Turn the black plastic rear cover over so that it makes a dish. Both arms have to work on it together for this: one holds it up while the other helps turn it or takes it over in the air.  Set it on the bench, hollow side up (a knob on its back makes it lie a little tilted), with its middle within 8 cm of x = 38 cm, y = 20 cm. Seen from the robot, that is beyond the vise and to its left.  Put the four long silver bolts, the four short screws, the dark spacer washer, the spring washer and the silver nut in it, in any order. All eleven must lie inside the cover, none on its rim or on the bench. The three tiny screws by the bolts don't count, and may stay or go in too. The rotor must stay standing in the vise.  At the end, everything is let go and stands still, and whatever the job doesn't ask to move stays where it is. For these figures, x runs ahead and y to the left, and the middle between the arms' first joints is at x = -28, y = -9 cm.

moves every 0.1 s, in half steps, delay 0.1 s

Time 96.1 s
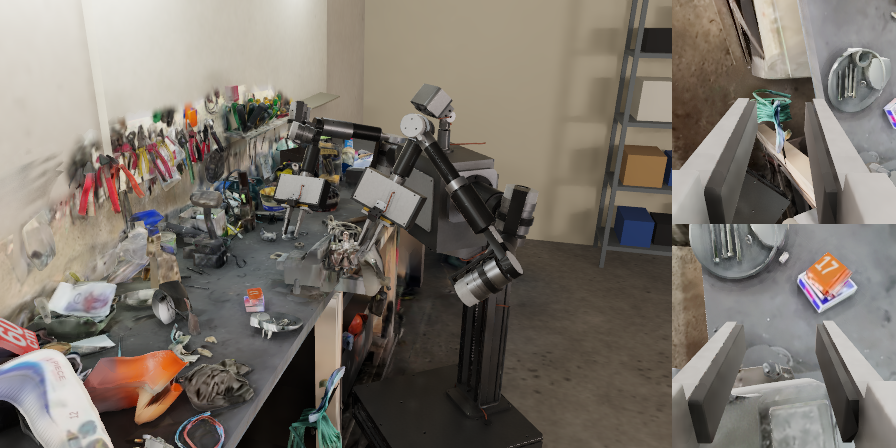C520 R467650643476582448410501544029e464600769 L516629568457590492419466547018e587623524

R475544627517518494500e495446583
R470556670522526491500e501434609
R472562707526534486500e511428627
R485566735527542478500e523428640
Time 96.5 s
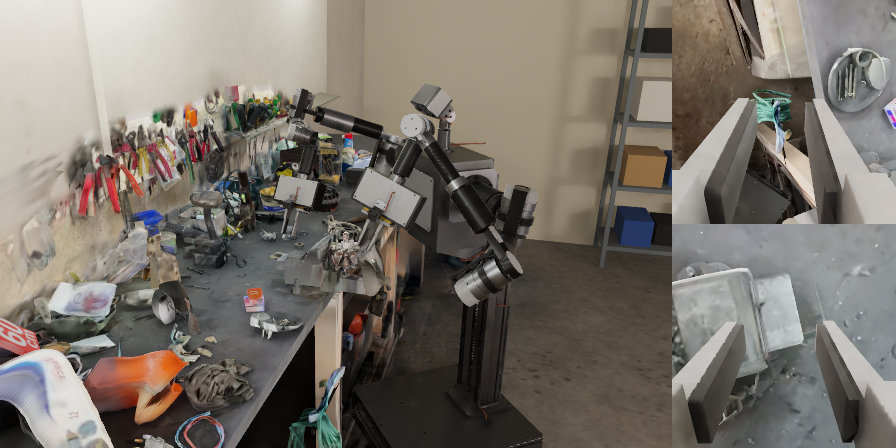C520 R463661673475590465418500557029e464589786 L516629568457590492419466547018e587623524

R502564752527550474500e537432650
R529558755525554471500e547442651
R555548741522556468500e558454645
R578540713519556466500e561466635
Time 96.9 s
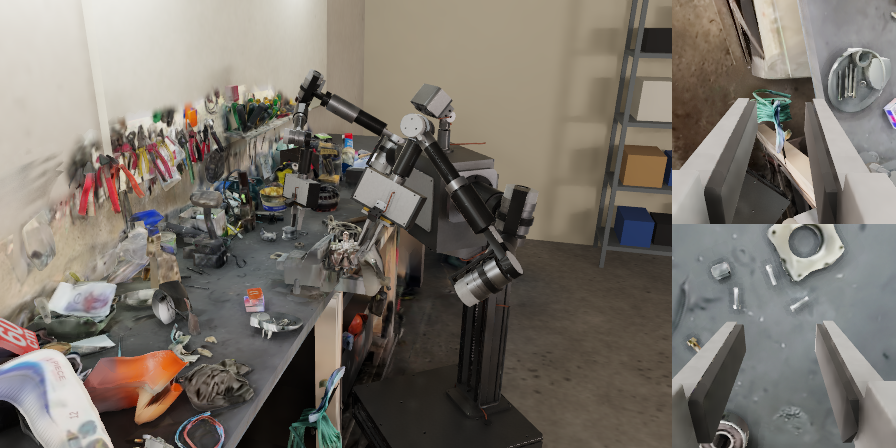C520 R468675725488599491445500583029e472576816 L516629568457590492419466547018e587623524

R589532677514552467500e559480617
R589524637511544470500e554490598
R574514595506532477500e542496573
R545506552503518486500e527500544
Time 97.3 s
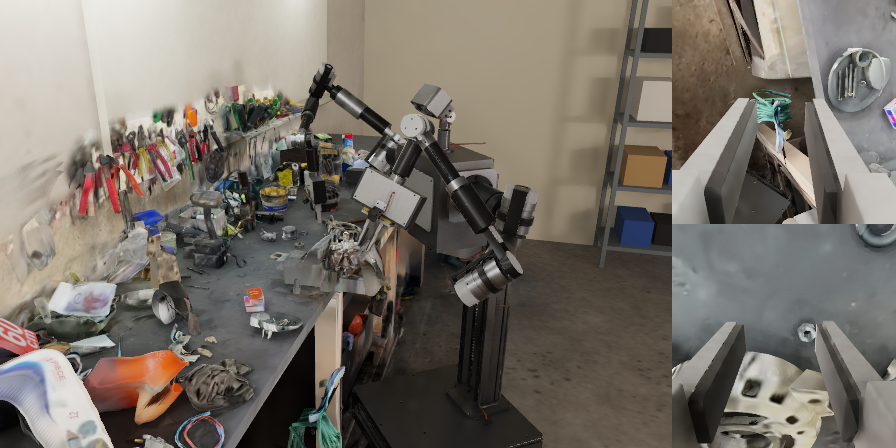C520 R486681759510599502477500597029e482572838 L516629568457590492419466547018e587623524

R515502518501508496500e511500517
hold
hold
hold
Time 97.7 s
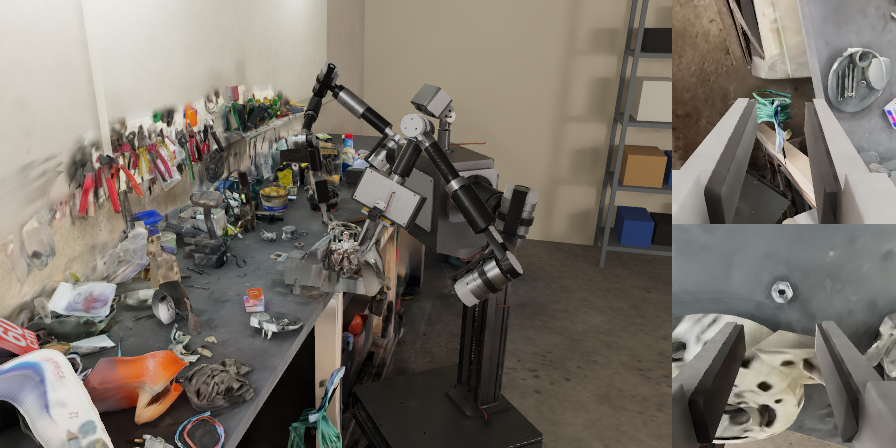C520 R490681763514599502483500599029e485572842 L516629568457590492419466547018e587623524

hold
R500508500
R500516500
R499518502
R499518502
R499520502
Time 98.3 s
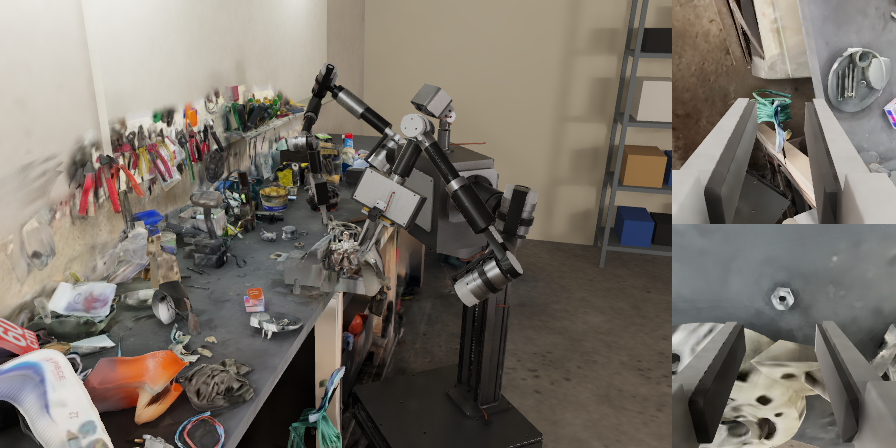C520 R489684763514599502483501599029e484573842 L516629568457590492419466547018e587623524

R501520503
R501520503499500497500
R500518500
R500518500e496494488
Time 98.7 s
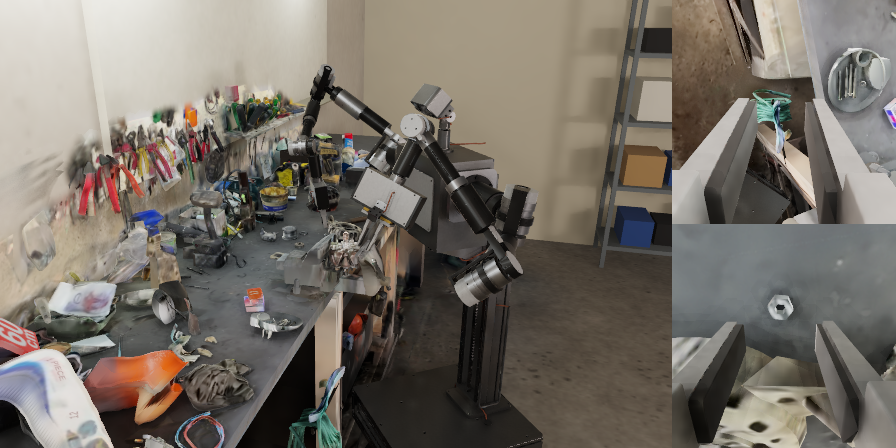C520 R489688763515599502483501599029e483574841 L516629568457590492419466547018e587623524

R500518500e497492484
R499516502
R499514502
R502512501
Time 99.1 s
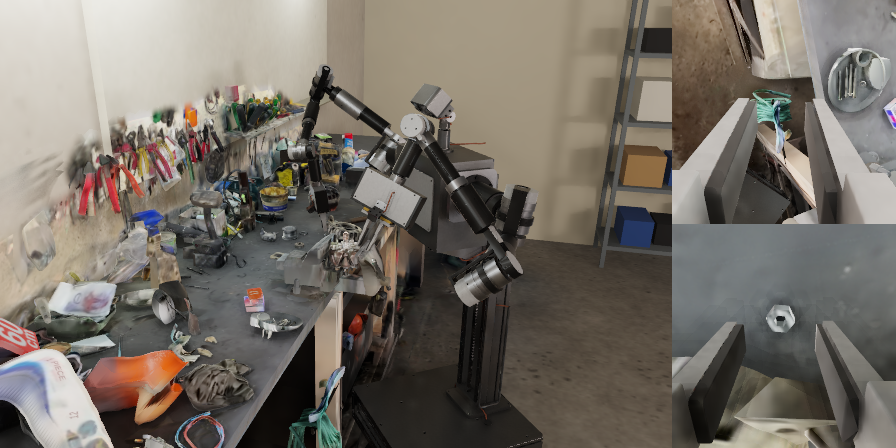C520 R489692763515599501483501599029e482574840 L516629568457590492419466547018e587623524

R502512501
R500510500
R500510500
R500508500
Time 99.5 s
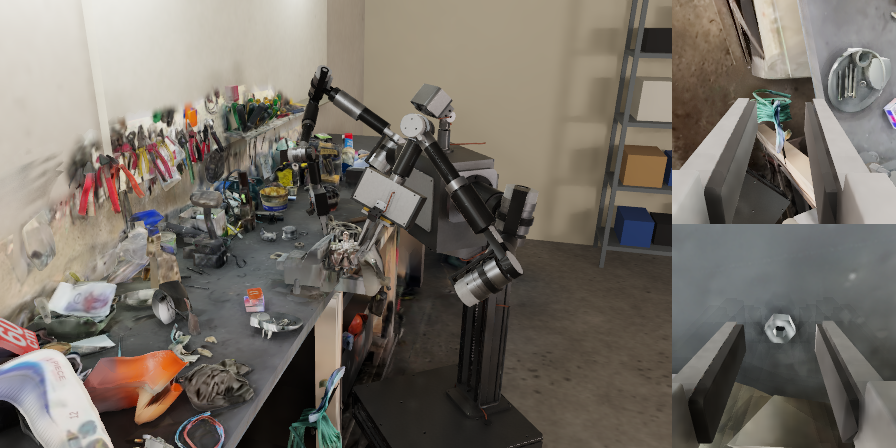C520 R489694763515599501483501599029e481575839 L516629568457590492419466547018e587623524

R500508500
R500508500
R500506500e500492489
R499506502e500492489
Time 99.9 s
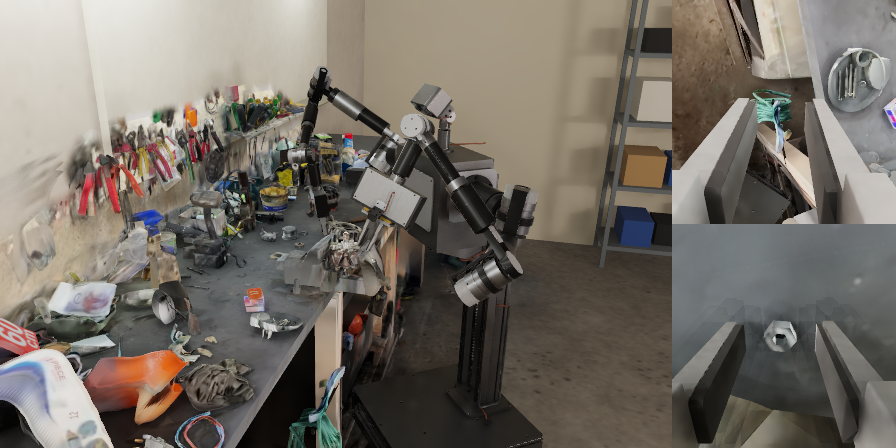C520 R489696763515599501483501599029e480575838 L516629568457590492419466547018e587623524

R499506502
R502504501
R500504500
R500504500
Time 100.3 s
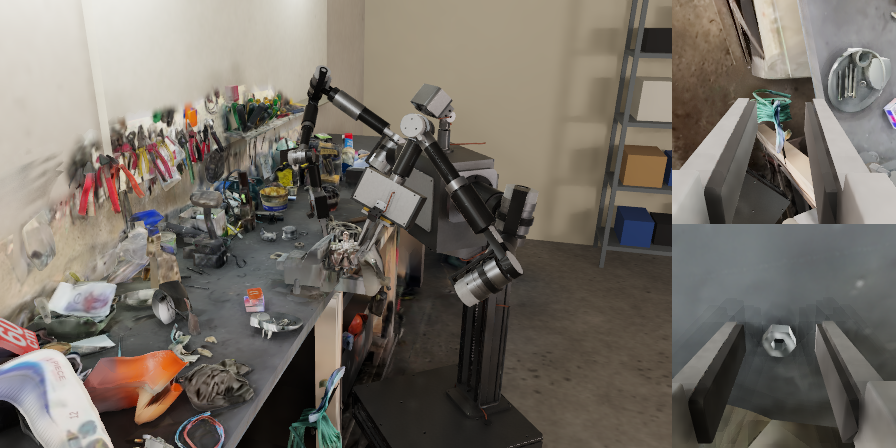C520 R489696763515599501483501599029e480574837 L516629568457590492419466547018e587623524

R500506500
R500506500
R500504500
R500504500
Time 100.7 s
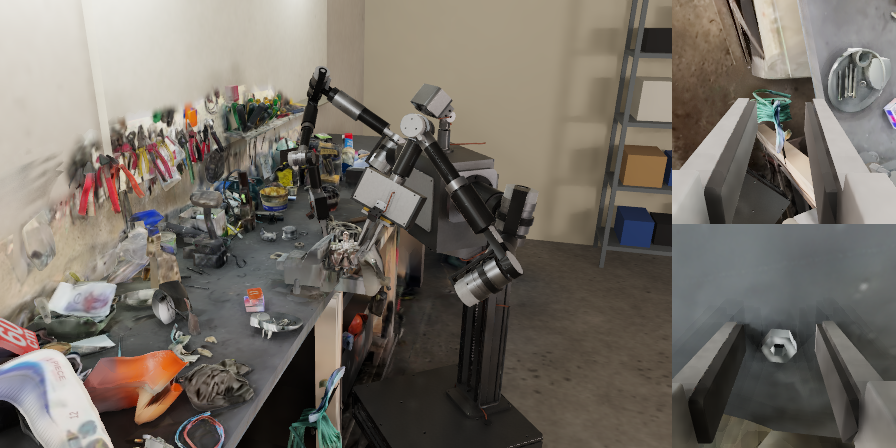C520 R489697763515599501483501599029e480574837 L516629568457590492419466547018e587623524

R500506500
R500504500
Re501492492
Re503492492
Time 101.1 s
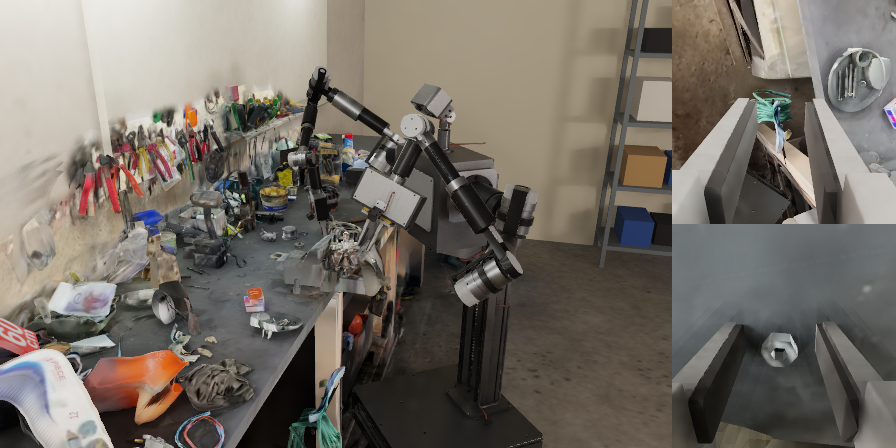C520 R489698763515599501483501599029e479575836 L516629568457590492419466547018e587623524

hold
hold
hold
R500502500500500500471
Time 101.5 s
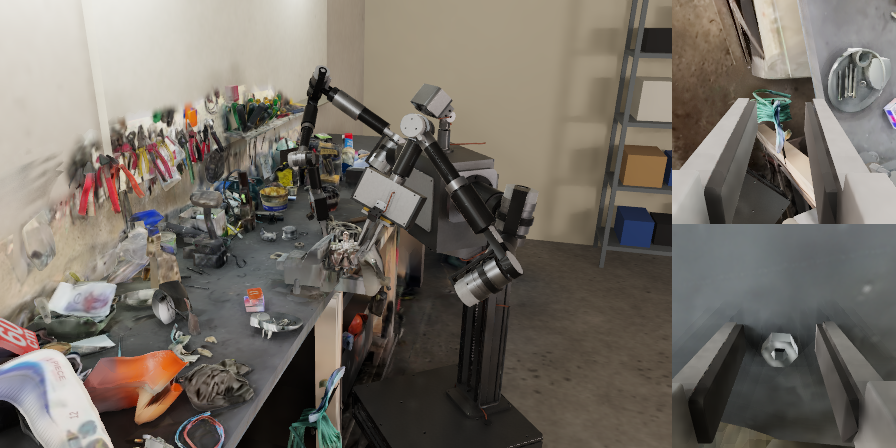C520 R489698763515599501484501599029e480574835 L516629568457590492419466547018e587623524

R500500500500500500471
R501498504500500500487
R501498504502500501487
R499498502500500500487
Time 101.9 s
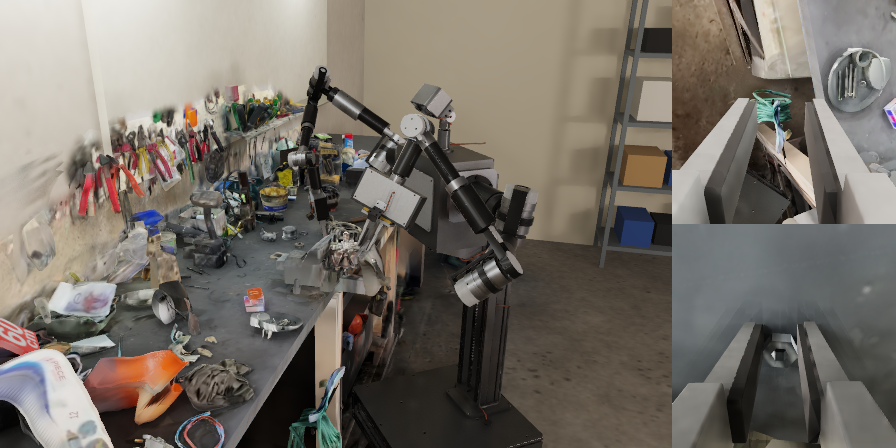C520 R489698763515599501483501599014e480573836 L516629568457590492419466547018e587623524

hold
Re501498498
R500476500
R500452500
R493424478495490507490
